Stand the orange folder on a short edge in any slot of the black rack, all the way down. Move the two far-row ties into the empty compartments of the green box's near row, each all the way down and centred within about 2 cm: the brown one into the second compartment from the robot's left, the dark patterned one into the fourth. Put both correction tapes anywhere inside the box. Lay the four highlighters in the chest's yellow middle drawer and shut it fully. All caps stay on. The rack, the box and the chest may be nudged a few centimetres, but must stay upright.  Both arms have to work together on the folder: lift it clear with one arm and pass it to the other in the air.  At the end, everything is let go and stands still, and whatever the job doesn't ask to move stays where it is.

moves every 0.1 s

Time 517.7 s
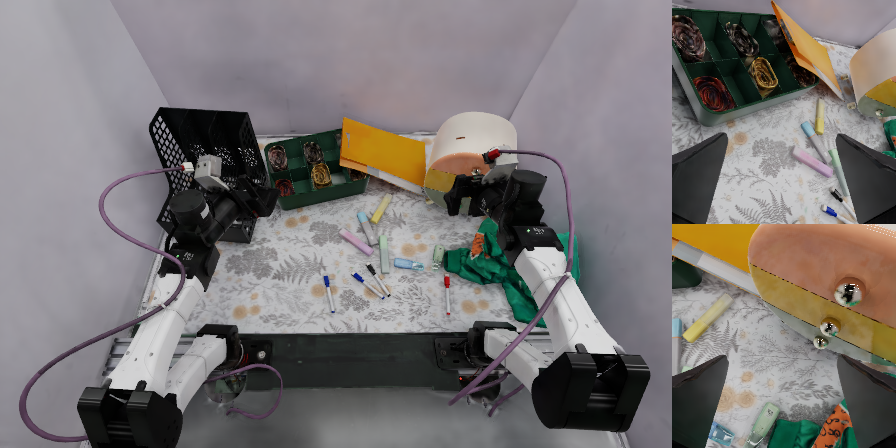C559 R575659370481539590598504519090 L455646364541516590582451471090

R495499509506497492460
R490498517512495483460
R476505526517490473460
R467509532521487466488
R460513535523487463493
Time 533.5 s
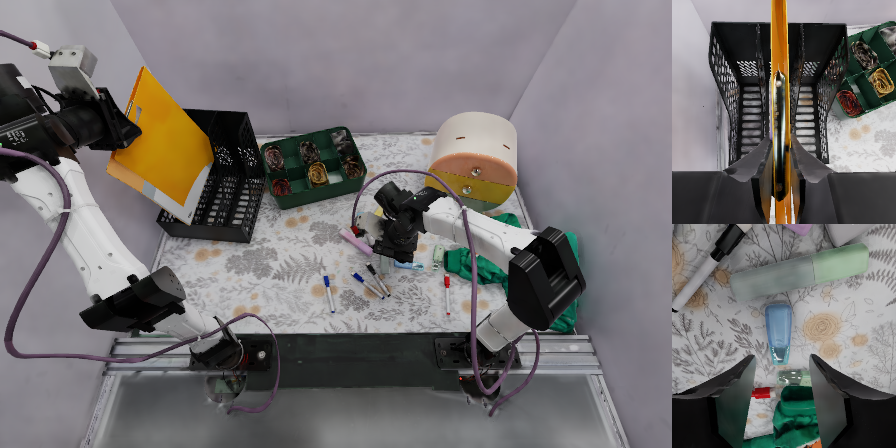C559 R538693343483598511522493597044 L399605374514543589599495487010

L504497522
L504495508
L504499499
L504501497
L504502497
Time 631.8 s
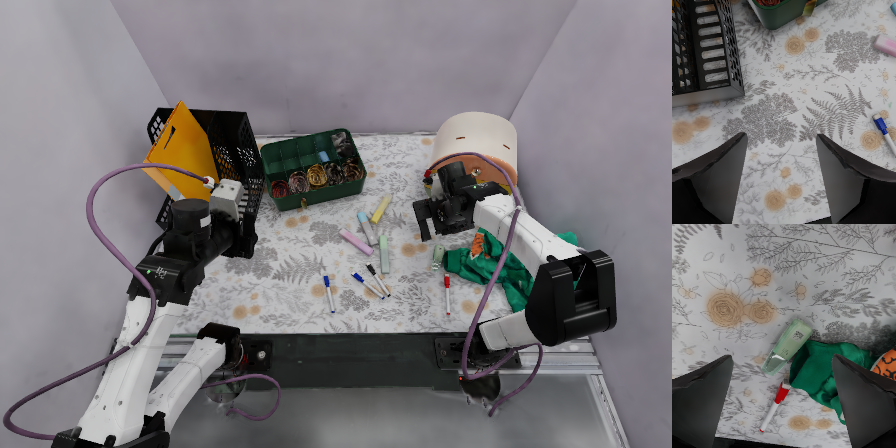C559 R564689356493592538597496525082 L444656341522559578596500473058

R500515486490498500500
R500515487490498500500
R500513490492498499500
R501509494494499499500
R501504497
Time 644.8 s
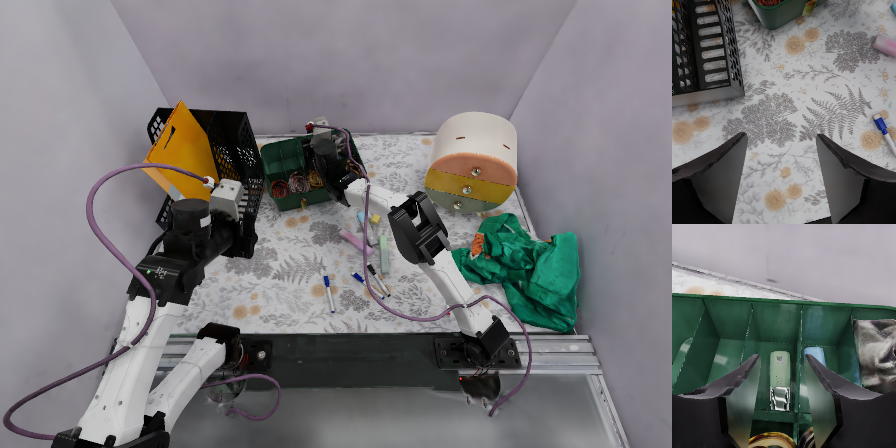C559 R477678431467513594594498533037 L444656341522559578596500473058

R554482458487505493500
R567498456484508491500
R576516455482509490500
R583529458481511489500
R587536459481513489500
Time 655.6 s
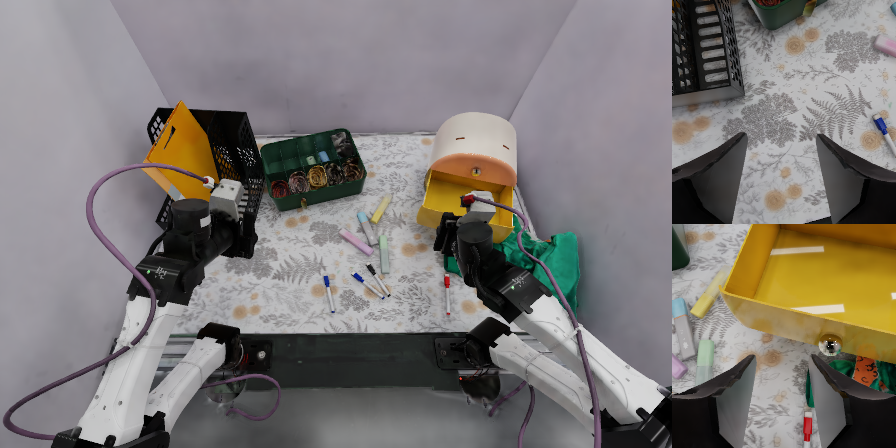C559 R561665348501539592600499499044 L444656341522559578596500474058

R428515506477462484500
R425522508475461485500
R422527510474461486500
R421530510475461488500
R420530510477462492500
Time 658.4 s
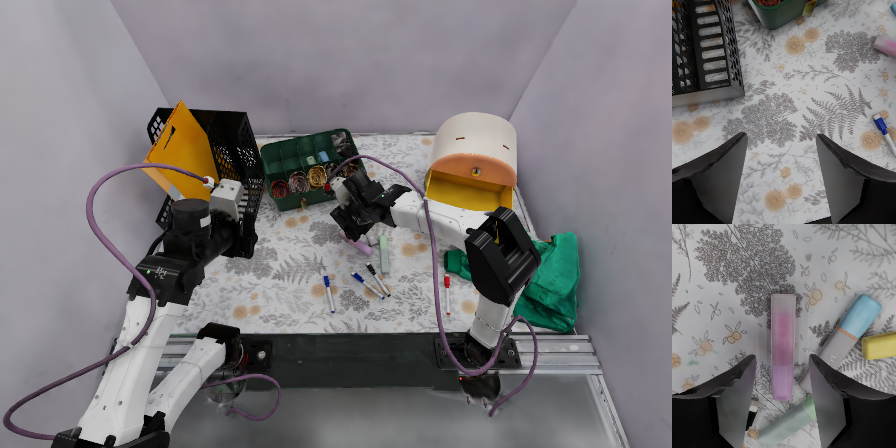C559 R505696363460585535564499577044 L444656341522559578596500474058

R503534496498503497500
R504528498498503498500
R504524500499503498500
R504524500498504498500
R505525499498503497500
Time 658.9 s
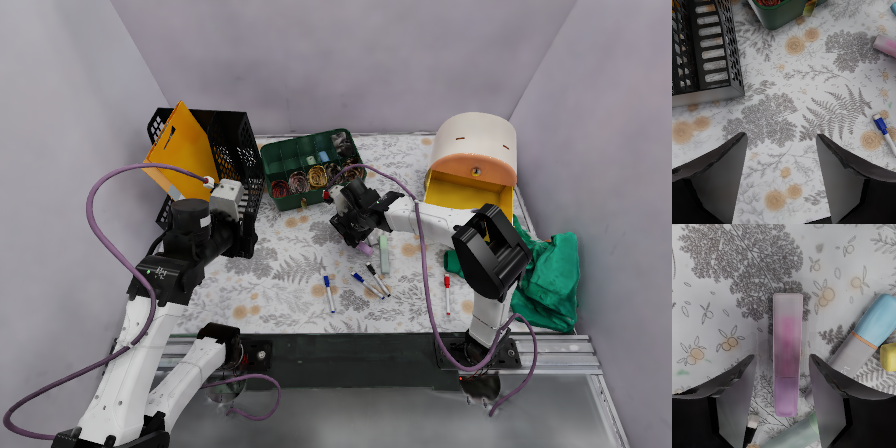C559 R505703362462586533564499577044 L444656341522559578596500474058

R505525498497503497500
R505520499498503497500
R505515499499503498500
R505511499500503498500
R505509499500503499500
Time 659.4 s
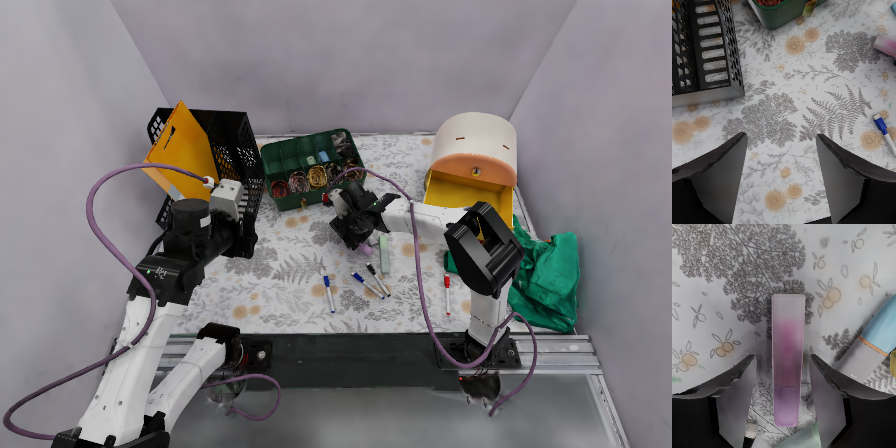C559 R506706362463587531564500576044 L444656341522559578596500474058

R505509499500503499460
R505509499500503499460
R505508499500503499468
R505508499500502498477
R505508498499502498477
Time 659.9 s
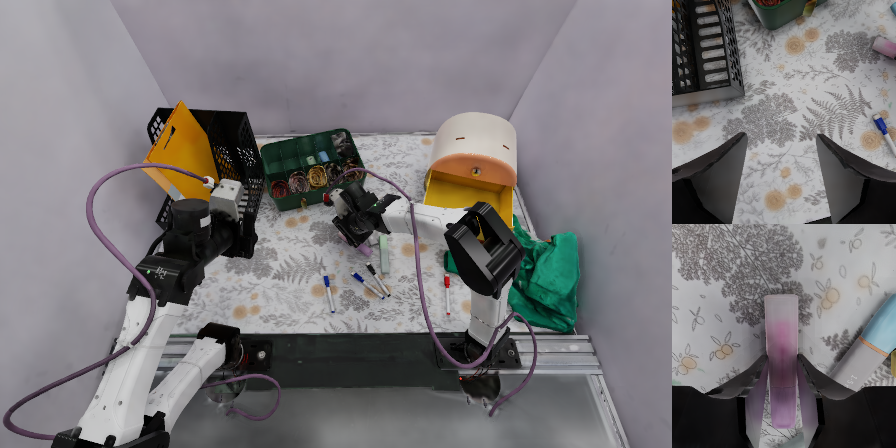C559 R506706362463587533566500575024 L444656341522559578596500474058

R505508498499501498477
R505508498
R505507498
R505508498
R505507498
R505507498
R505507498
R505507498
R505507498
R505508498
R505507498
R505507498
R505507498
R505507498
R506496498501500499490
R507484497504499500490
R510475498505496499490
R513468498506493497490
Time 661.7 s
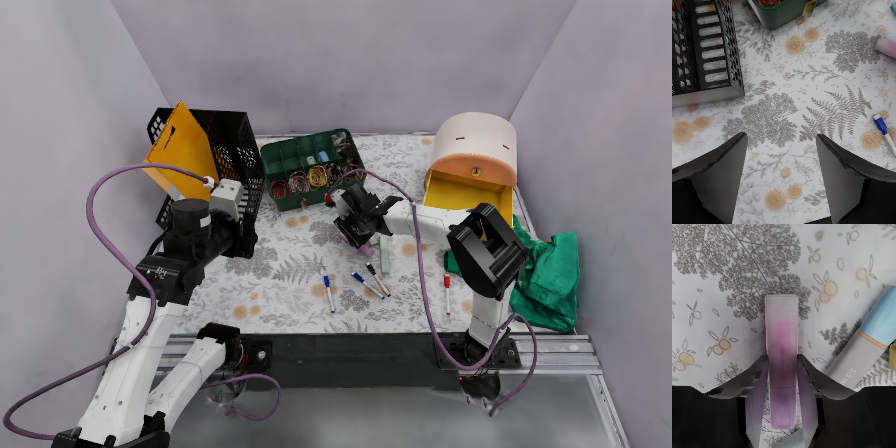C559 R507706361464587534566498575024 L444656341522559578596500474058

R514459502508488494490
R516453504509484492490
R522438510512478489490
R525424515514473487490
R533410520517470487490
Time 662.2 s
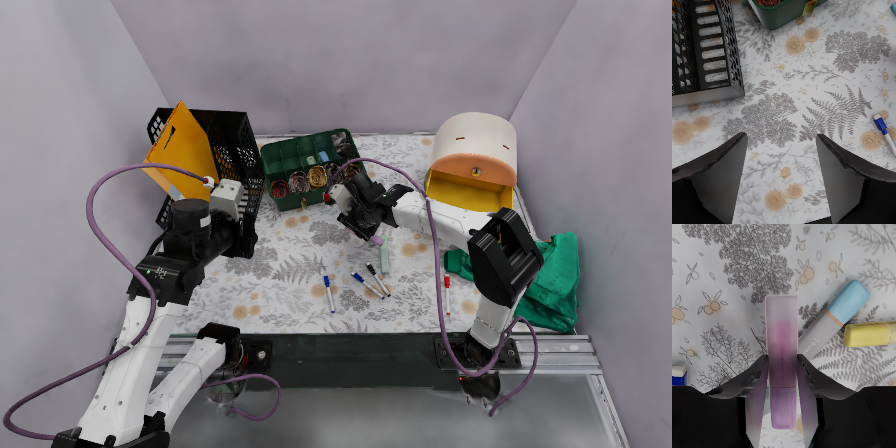C559 R512692363466587535548485586024 L444656341522559578596500474058

R539405521518469486490
R548409516517470486490
R553416512514471486490
R562430504510476489490
R568440500507480492490
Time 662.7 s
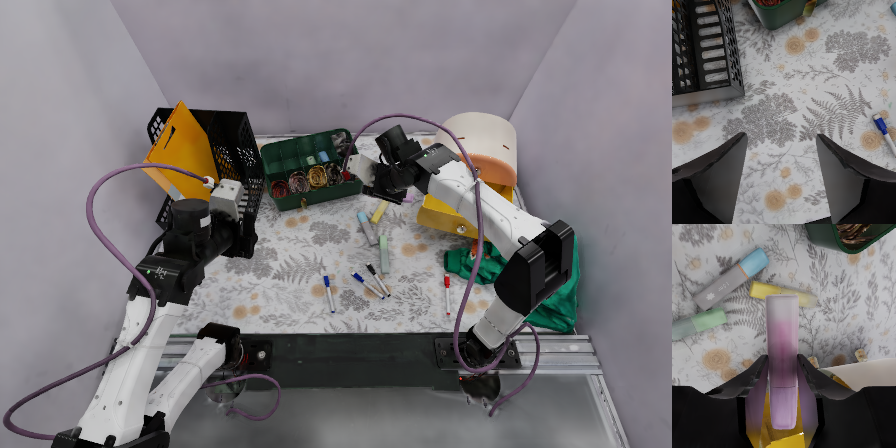C559 R530664373468585542520463590024 L444656341522559578596500474058

R575456493503486496490
R576464490501490500490
R577474488499495503490
R575482487499498506490
R568490487498499507490
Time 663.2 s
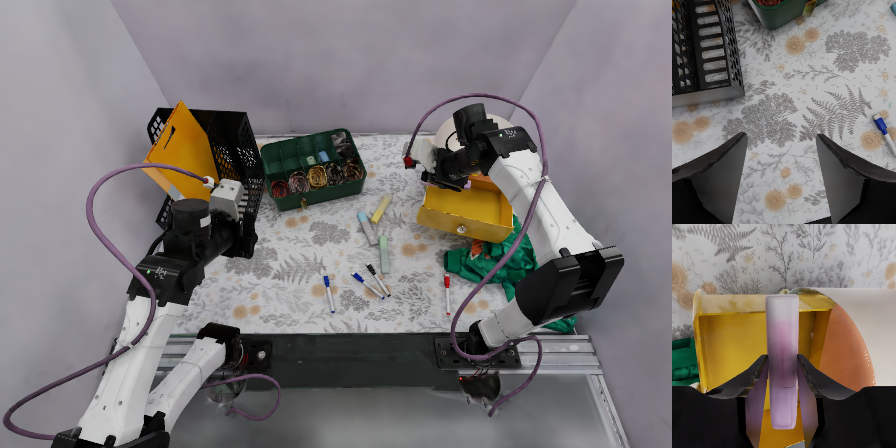C559 R564656375470585544522462590024 L444656341522559578596500474058

R560497487498500508490
R547501488498500508490
R538503489498499508490
R525506494501499507490
R516510500503498506490
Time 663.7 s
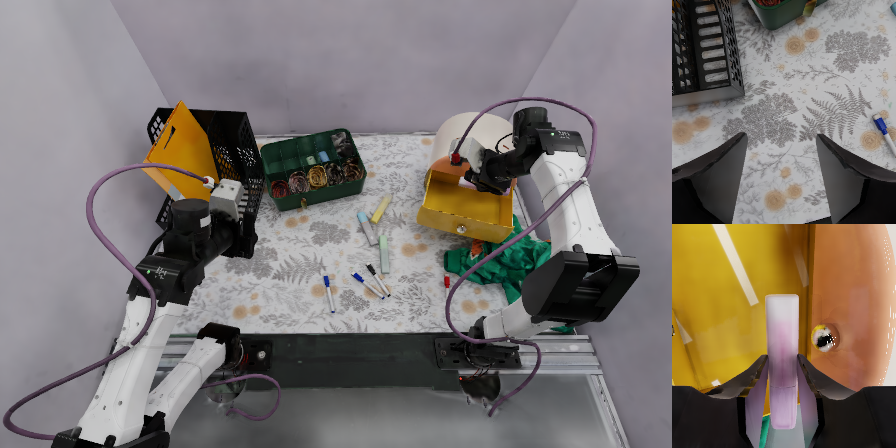C559 R585659374470585544531465588024 L444656341522559578596500474058

R504522502504497505490
R498526506506496504490
R496530506507496503490
R496528505507496503490
R495520501506497503490
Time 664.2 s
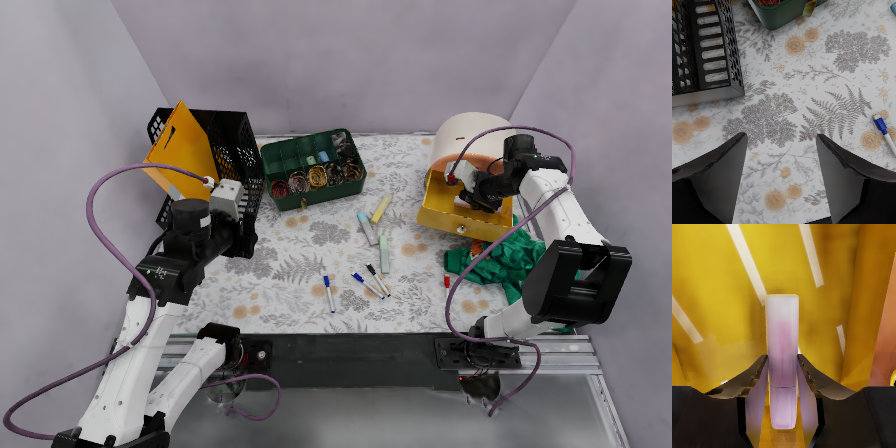C559 R586677372469586540531470590024 L444656341522559578596500474058

R494514498505497504490
R495502500505497504514
R495494500505497504514
R495493499503497504514
R495492499502497504500
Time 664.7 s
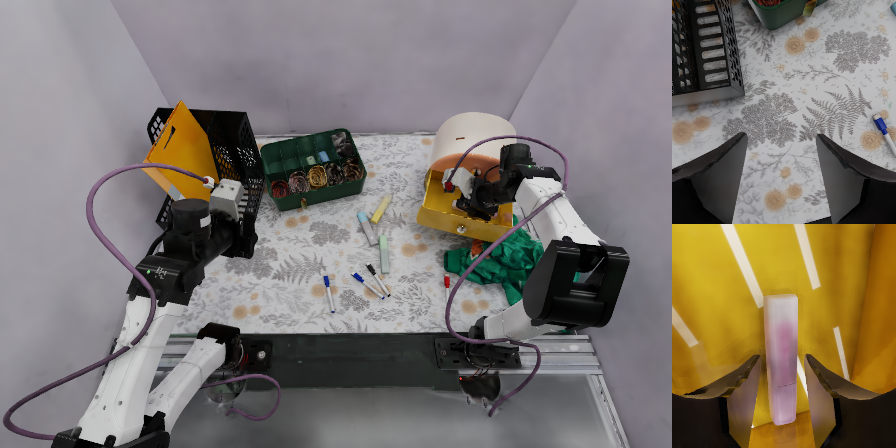C559 R586681372469585542531467589037 L444656341522559578596500474058

R495493498502497504500
R495493498502498504500
R495493498502498503500
R496494497
R497495497
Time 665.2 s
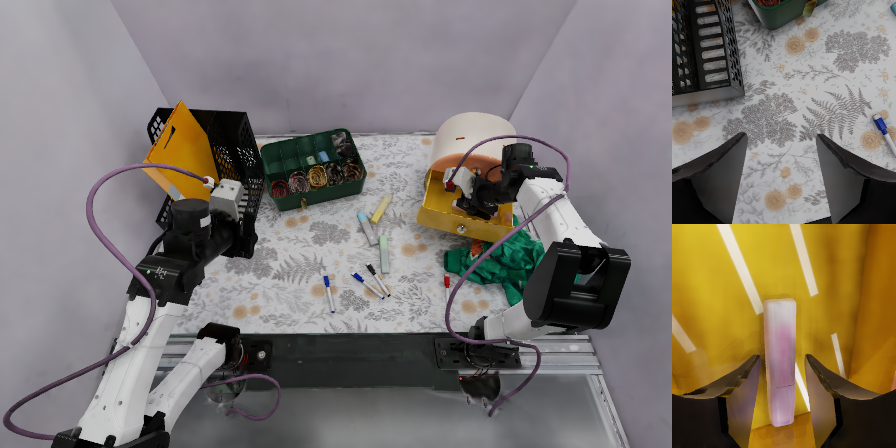C559 R585679372465583543530466589037 L444656341522559578596500474058

R499498497
R500501498
R501503498
R501503498
R501503499
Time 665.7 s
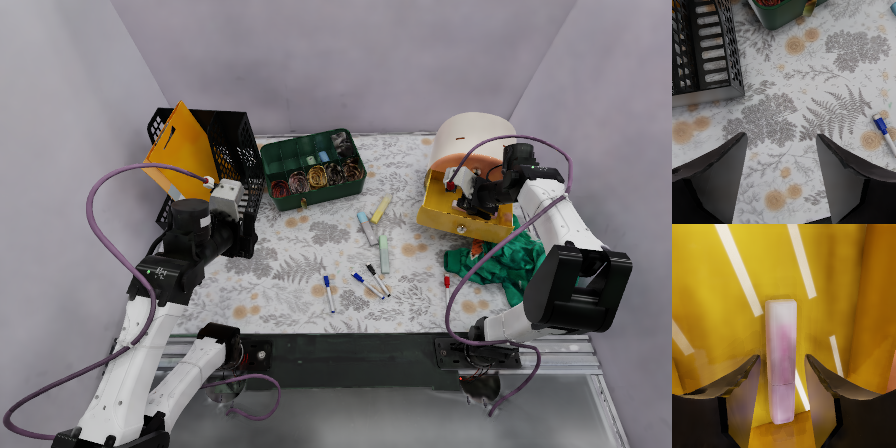C559 R585679372465583544530466589037 L444656341522559578596500474058

R501502499
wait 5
R500490493496500500500
R498478486492500501500
R499456492495500500500
R501437502500500500500
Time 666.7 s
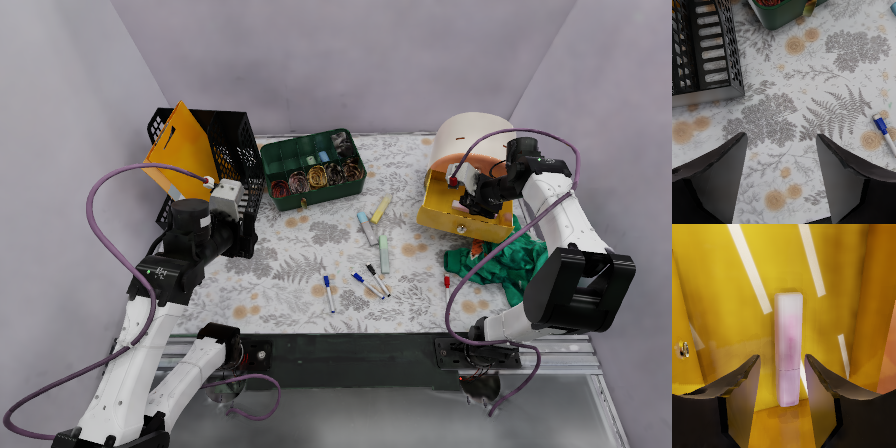C559 R585671370464584540530470590037 L444656341522559578596500474058

R496443505501506499507
R491458502499511499507
R478476497497517501506
R468482497498520502500
R453481497501525504500
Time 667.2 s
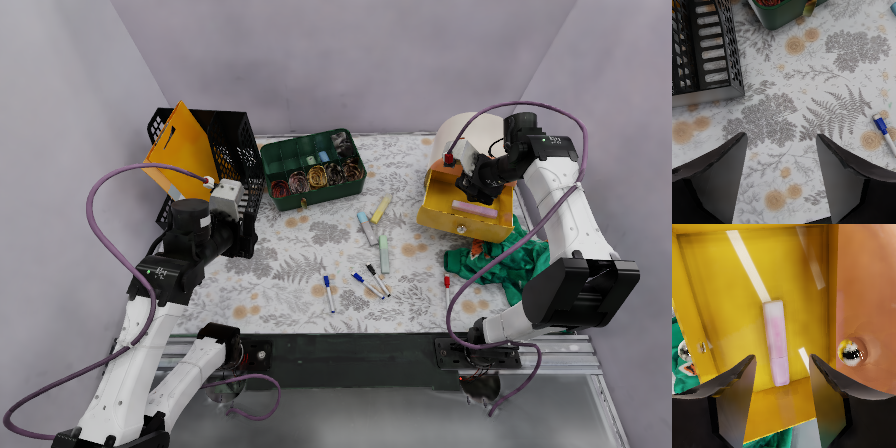C559 R579660371468585543538470588044 L444656341522559578596500474058

R445475498505529506500
R433476498507533511500
R427481498508537515500
R425497497505541520500
R424507496503544523500
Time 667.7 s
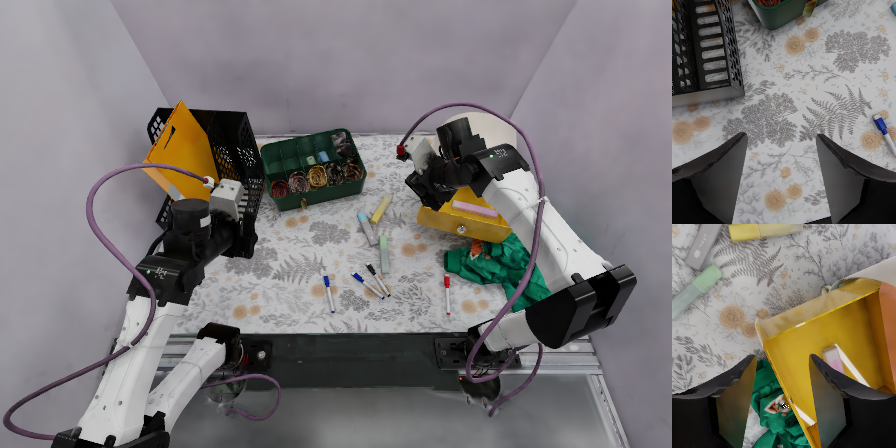C559 R548657364473582550565477573044 L444656341522559578596500474058

R436522494501547524500
R446530494500549524500
R462544493498551522500
R472550493497552521500
R481554494498549518500
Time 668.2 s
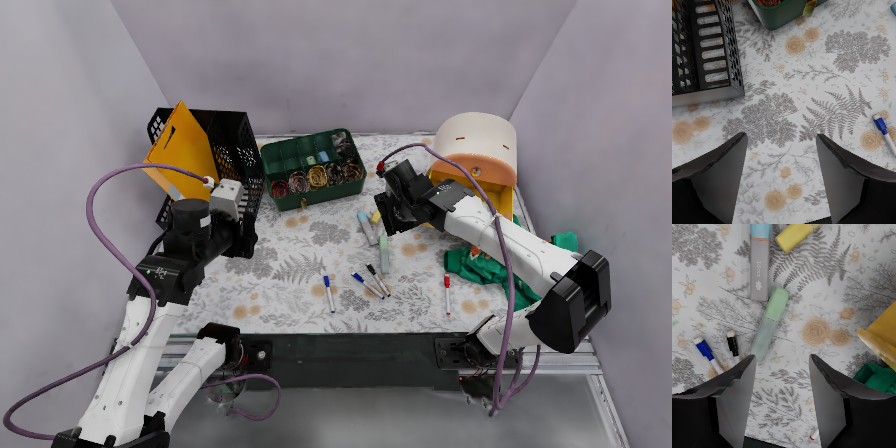C559 R532676354484584551594497533044 L444656341522559578596500474058

R486555494499546515500
R490545495501535510500
R493534497502525506500
R493515505504516504500
R494503510506510503500
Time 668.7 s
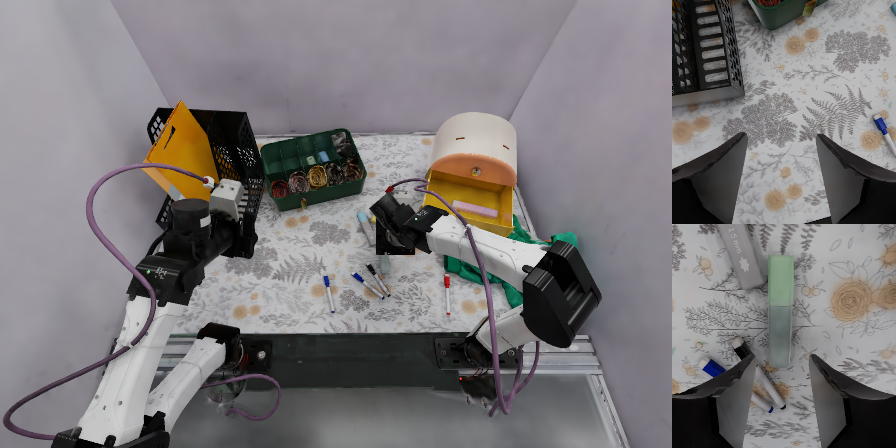C559 R531693347495588548600505501044 L444656341522559578596500474058

R494497512507507502500
R495496511507505501500
R496497510506504500500
R497497509506503500500
R497498508505502499500
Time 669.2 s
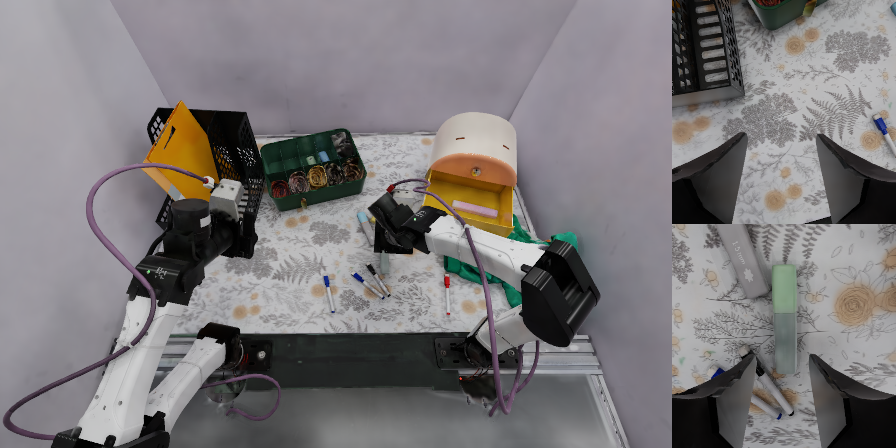C559 R530692349496586550600506497044 L444656341522559578596500474058

R498498506503501499500
R499499503
R500499502
R499497501
R499497501
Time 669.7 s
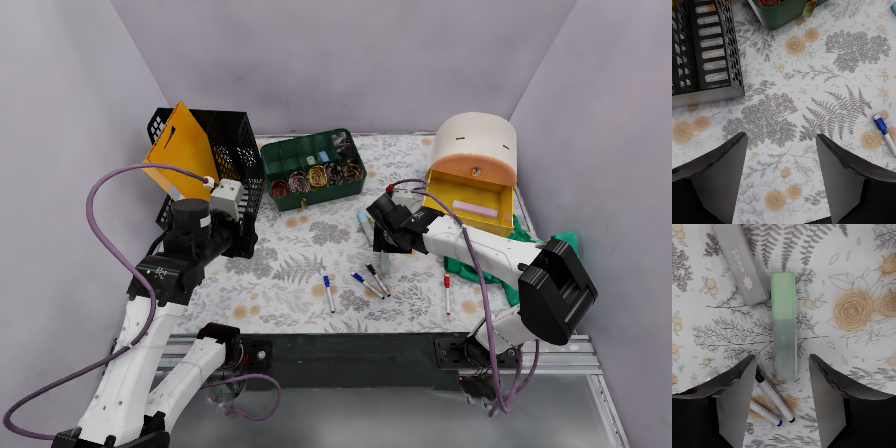C559 R530693350498585553600505496044 L444656341522559578596500474058

R499497501
R499497501
R499497501
R499497501
R499498501
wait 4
R497512502
R494524505500498500500
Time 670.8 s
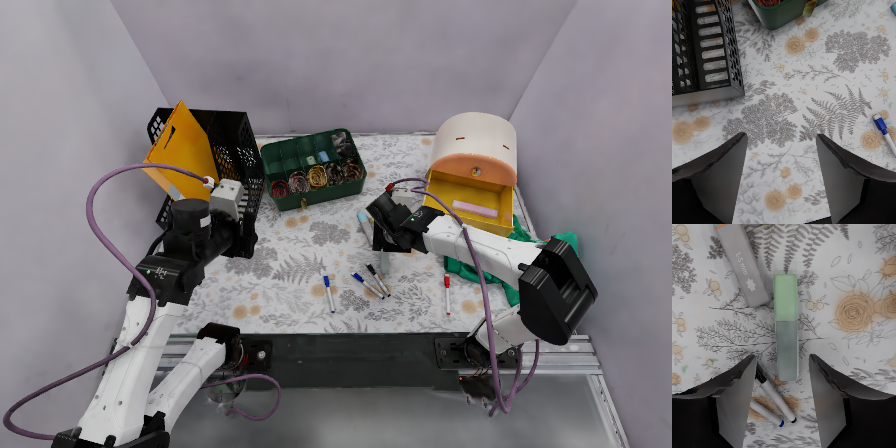C559 R529692351497585553600506496044 L444656341522559578596500474058

R496531504499498499500
R500535500497498497500
R504532496496498496500
R503527495496498497500
R503525495496499497500
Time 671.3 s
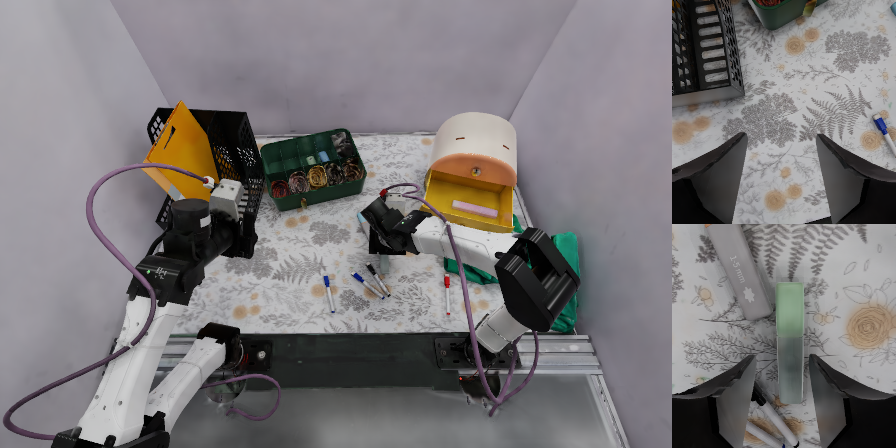C559 R528700352499586552600503498044 L444656341522559578596500474058

R504525494496499496500
R505525493495499496500
R506524493495499496500
R506519494496500497500
R505515493497500498500
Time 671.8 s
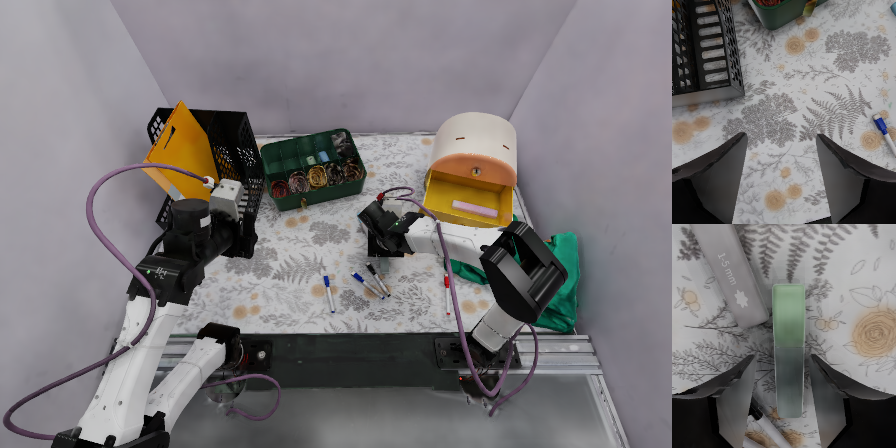C559 R528706352501587549600500498044 L444656341522559578596500474058

R504511493497499498500
R505510494
R505510494497500499460
R505510493497500499460
R504509493498500499467
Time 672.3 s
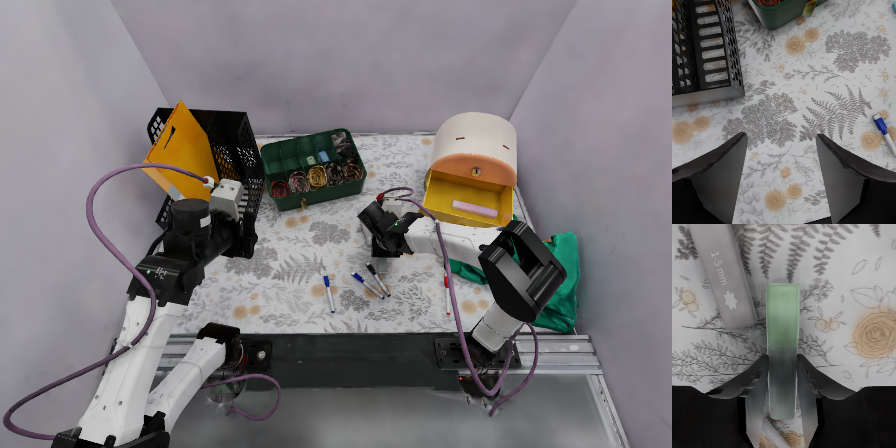C559 R528706352501587549600499498023 L444656341522559578596500474058

R504509494498500499478
R504509494498500499478
R505509494497500498478
R504508494497500498490
R504508494497500498490
R504508494
R505508494497500498490
R505508494497500498490
R505508494
R504508494
R504508494
R504508494497500498490
R504508494497500498490
R504508494
R504508494
R505508494
R505496493500499501490
R506484492502498503490
R508476490502492502490
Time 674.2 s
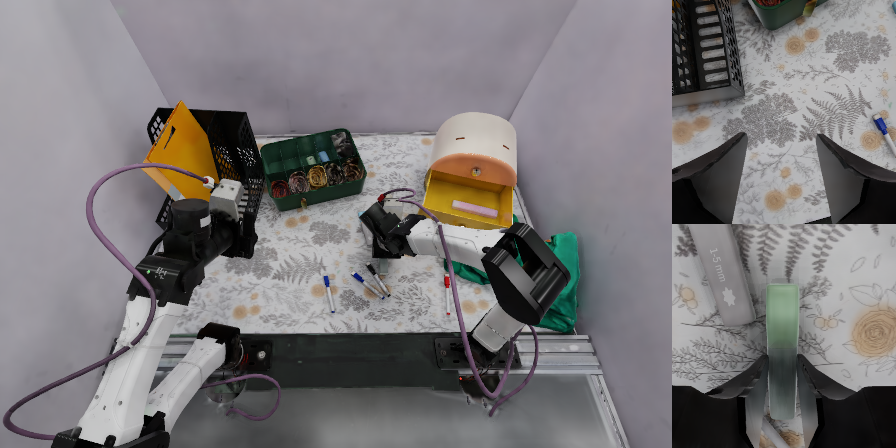C559 R529706351500587549600501499023 L444656341522559578596500474058

R509468490501488500490
R509459493501480497490
R512455494500475495490
R516442495501465492490
R517427497502457492490
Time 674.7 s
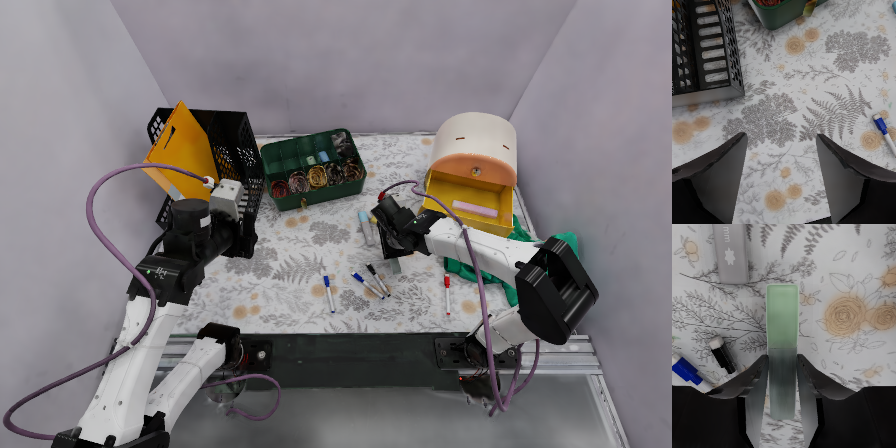C559 R533697347494588547598497520024 L444656341522559578596500474058

R520415499506451492490
R524411499508448492490
R533417499509446490490
R540424500509446488490
R553439507508450488490
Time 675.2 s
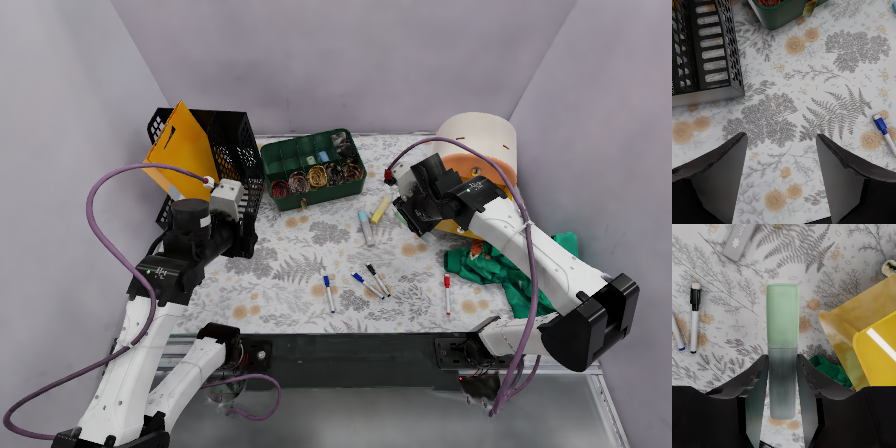C559 R545666352475585546570483570024 L444656341522559578596500474058

R561452512506453488490
R567469517504460492490
R567482520502464494490
R556496520500470498490
R546500518500475501490
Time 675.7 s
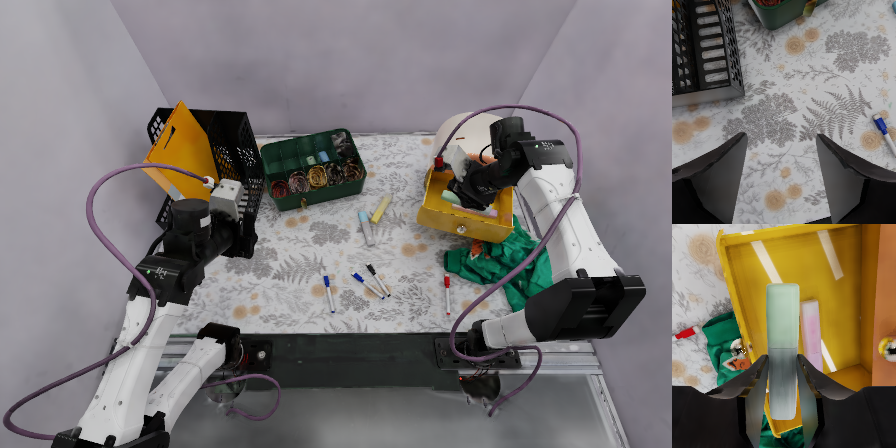C559 R573658362470587539544477587024 L444656341522559578596500474058

R528504512500481505490
R517505509499487506490
R504514504496491507490
R498521503494494508490
R494530501491496508490
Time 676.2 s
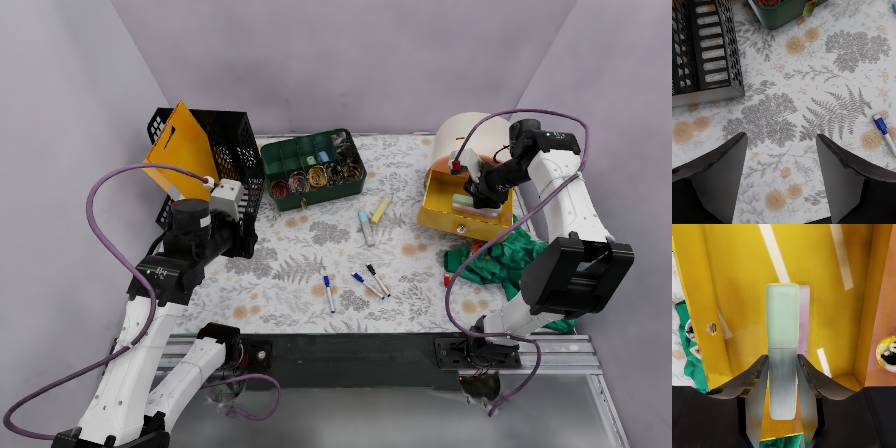C559 R583667366463589527533486593024 L444656341522559578596500474058

R494537498489498509490
R495535497489499508490
R495528498491499507490
R495512500496500506514
R495501500499500505514
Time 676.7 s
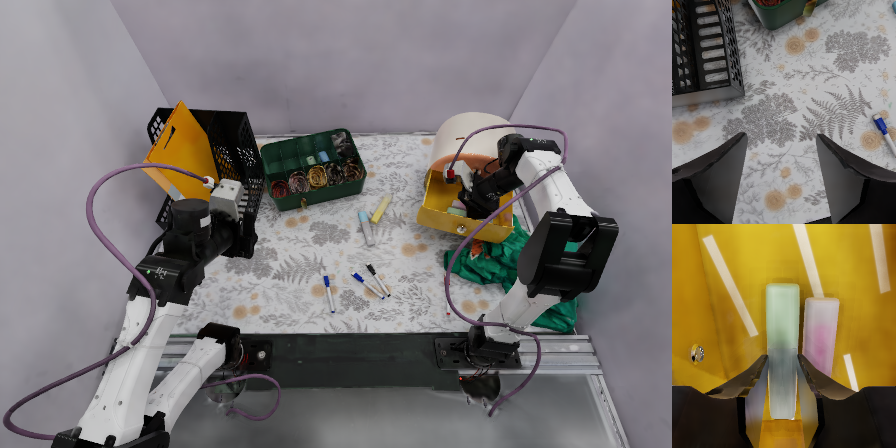C559 R583680366459590514532500595029 L444656341522559578596500474058

R495496499501500505514
R495495498501500505500
R495495498501500505500
R495495498500500504500
R495495498500500504500
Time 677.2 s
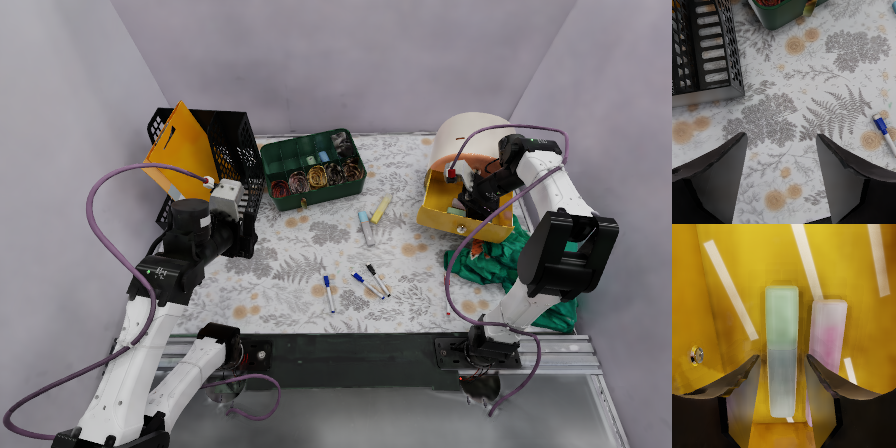C559 R583680366457589514533500595037 L444656341522559578596500474058

R496496498
R498496499
R499497499
R500497499
R500498499
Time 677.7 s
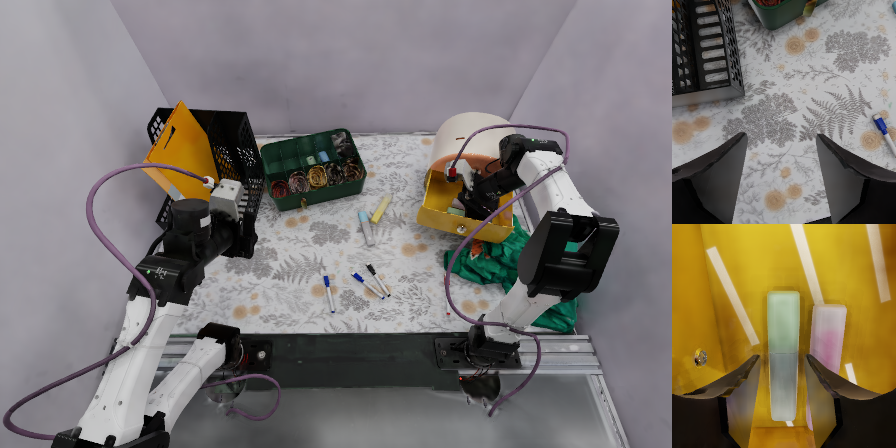C559 R582680366455588515533501595037 L444656341522559578596500474058

R500498499
R500498500
R501498500
R501498501
R501498501
R501498501
R501498501
R501498501
R501483500505500497500
R502469499509500495500
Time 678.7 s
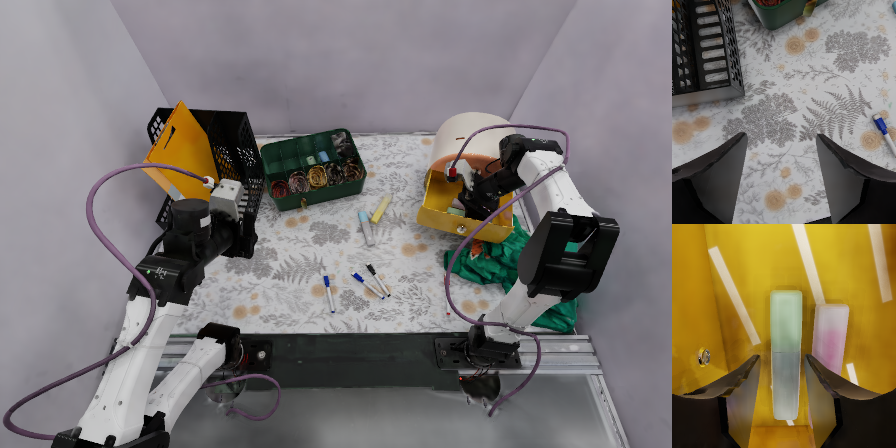C559 R582680365455588514533502595037 L444656341522559578596500474058

R503449499514503493500
R505436499517506491500
R485439507516515492507
R464450515513522494507
R437470522508527500506
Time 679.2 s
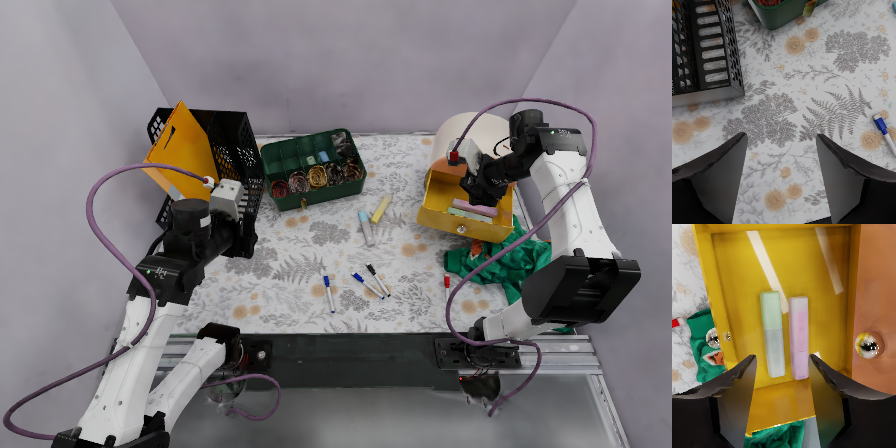C559 R575656366463586536539479590043 L444656341522559578596500474058

R426482530506531505500
R425498533505535510500
R425508534504537512500
R428529532501537513500
R430546528498537514500
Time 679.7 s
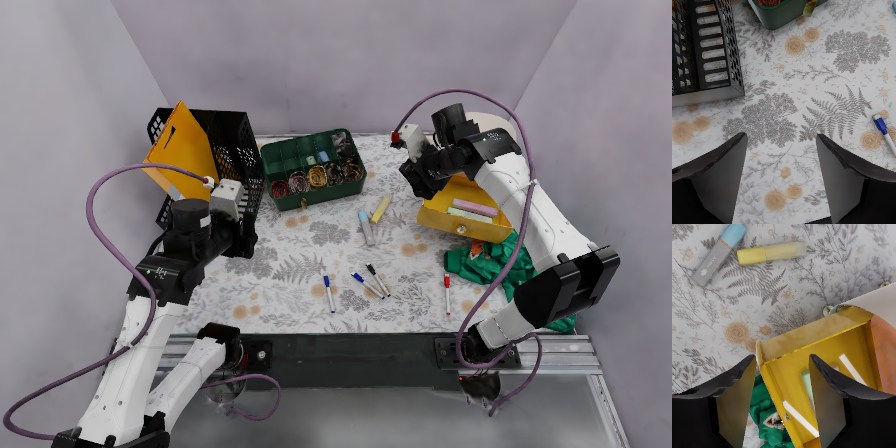C559 R544656371467582546563483576044 L444656341522559578596500474058

R437563521496538514500
R441570516496539514500
R449571512497537513500
R455571509497536512500
R469560506498529508500
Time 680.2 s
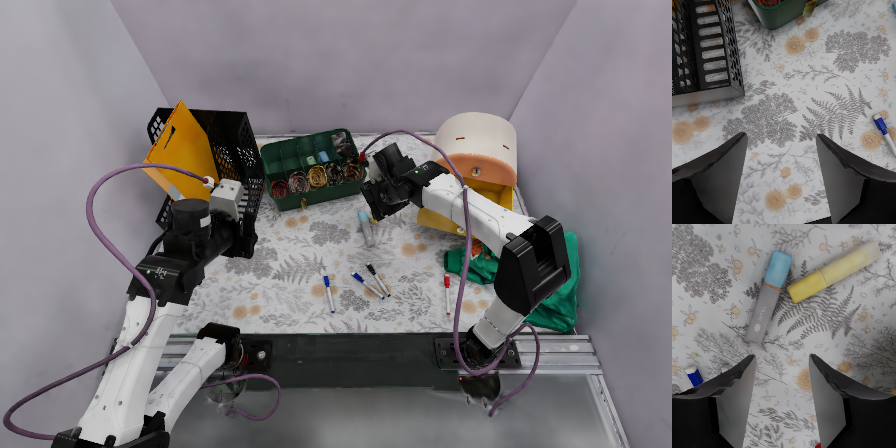C559 R525679369474585545584497554044 L444656341522559578596500474058

R480552502498522504500
R489532505501515502500
R495519507503510501500
R497511509504507501500
R499510509504506500500
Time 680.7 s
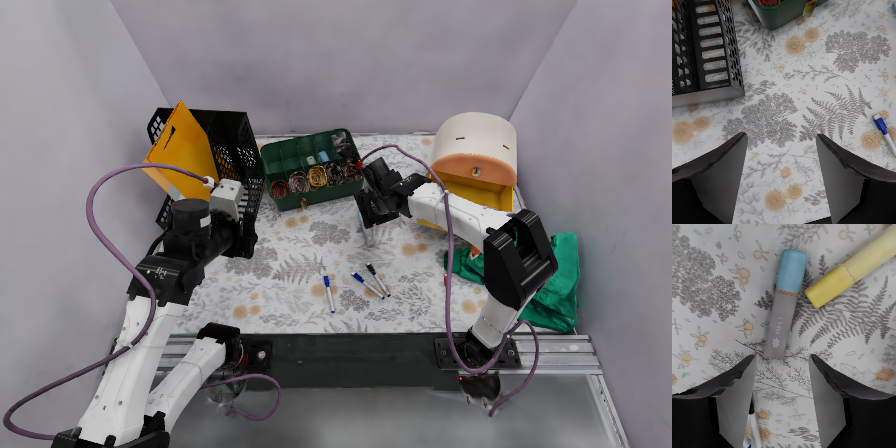C559 R520689368477586545592503540044 L444656341522559578596500474058

R500511507503505499500
R500511506503504498500
R500511505503503498500
R499508504502502499500
R499504503
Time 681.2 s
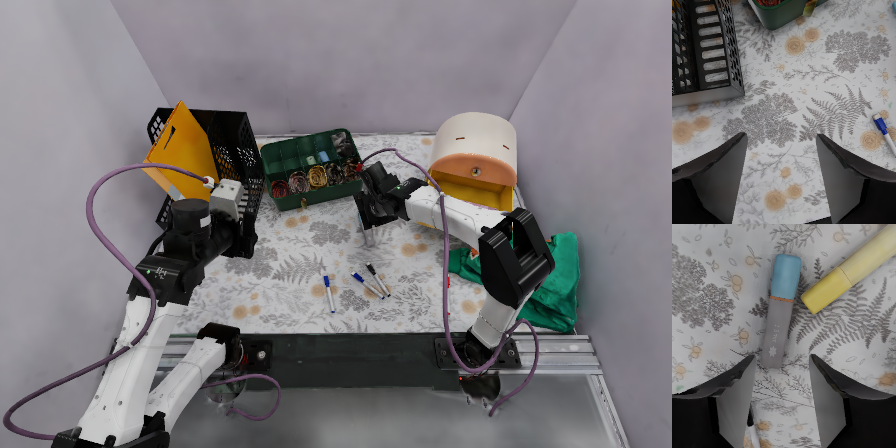C559 R520692369480585548593501537044 L444656341522559578596500474058

R499500502
hold
hold
hold
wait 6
R497512504500507500500
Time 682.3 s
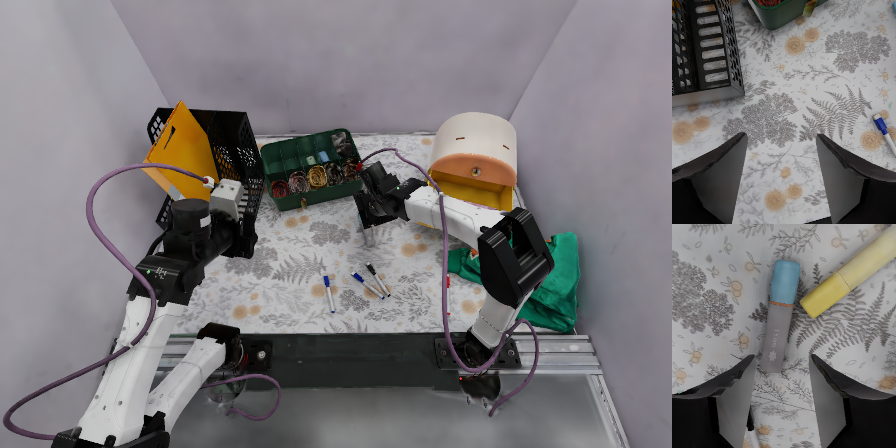C559 R520692370480585549593501536044 L444656341522559578596500474058

R493524510500514500500
R493530510499514500500
R494531509498512499500
R496520509499509499500
R497512509501506500500
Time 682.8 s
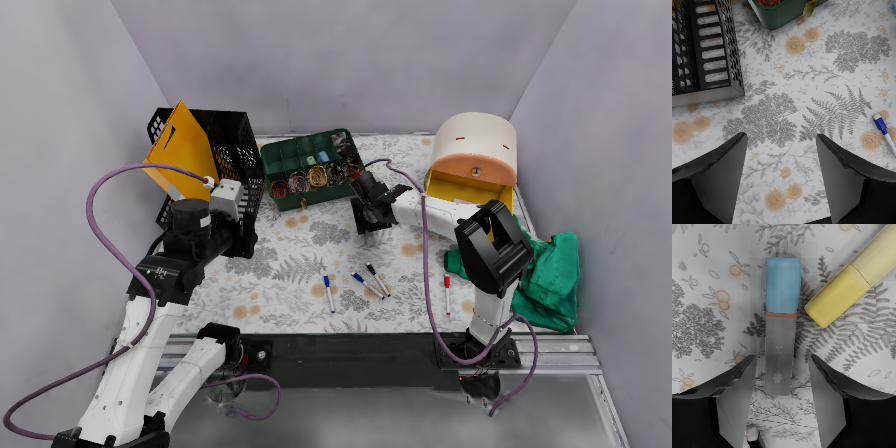C559 R519703370487587547597500526044 L444656341522559578596500474058

R496510509501504500500
R495509509
R496509508501502499500
R497510507
R497506507
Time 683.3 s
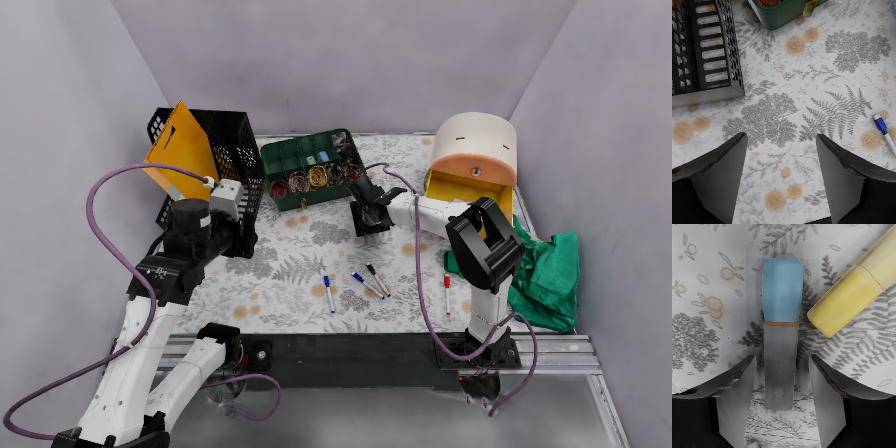C559 R518708370490588546597499524044 L444656341522559578596500474058

R497503507
R498503507
R498503506
R498503506501501500460
R498503506501501500460
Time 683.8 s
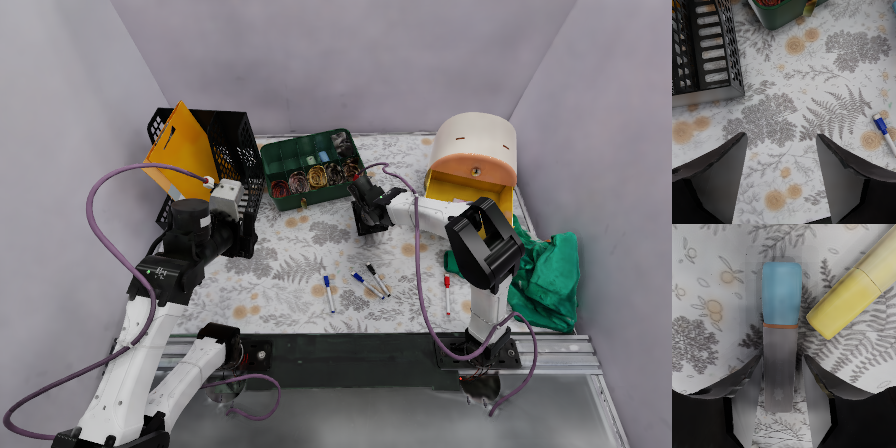C559 R518708371490588546597498523033 L444656341522559578596500474058

R498503505500501500468
R500504502499501499477
R500504501499501499477
R501504500499501499477
R502504498
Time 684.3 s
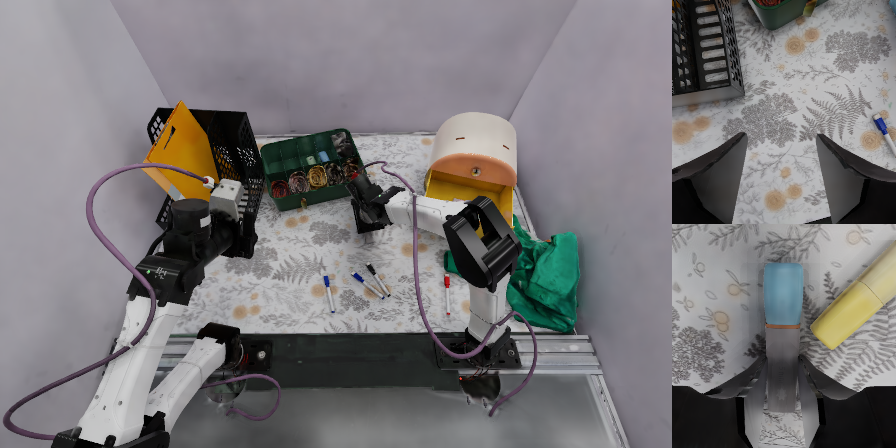C559 R517707372490587548597499523024 L444656341522559578596500474058

R503504498
R503504498
R503504498
R503504498
R502504498
R503503498
R502503498
R503503498
R503503498
R503503498
R502503498
R502503498
R503491497500499500490
R504479496502498501490
R507470496503494499490
R509462496503490498490
R513453496503485495490
R512445498504482494490
